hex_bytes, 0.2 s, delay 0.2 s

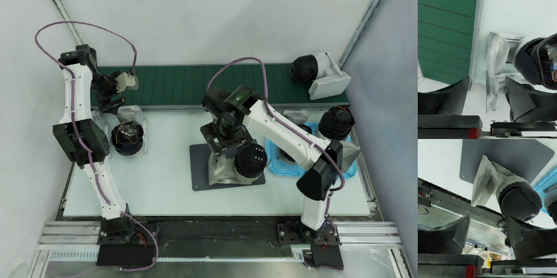R 43 745 388, -15 98 10, 88 9 46, 75. L -367 766 614, 30 93 22, 23 16 -96, 77. Camera 951, -2 86 51, 100 2 0

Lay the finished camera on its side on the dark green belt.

80A7DE83D7CF7EE8EC1F38008008008008008001FC
